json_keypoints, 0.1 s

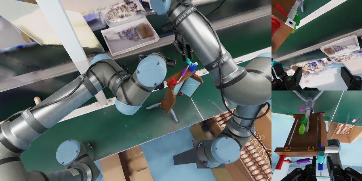R 373 -193 462, -60 -29 -74, 48 -88 -4, 27. L 355 -52 476, 69 -17 -70, 21 98 -2, 88. Camera -80 39 1008, 46 1 -89, -1 -100 -2
{"right": {"points": [444.7, -157.5, 551.5, 361.4, -172.1, 463.2, 384.0, -213.3, 461.2]}, "left": {"points": [271.7, -31.9, 559.8, 366.1, 0.5, 474.2, 343.1, -104.6, 476.8]}}

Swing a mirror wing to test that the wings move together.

{"right": {"points": [451.7, -154.6, 561.0, 368.5, -169.3, 472.6, 391.0, -210.2, 470.6]}, "left": {"points": [271.7, -31.9, 559.7, 366.2, 0.4, 474.1, 343.1, -104.6, 476.5]}}
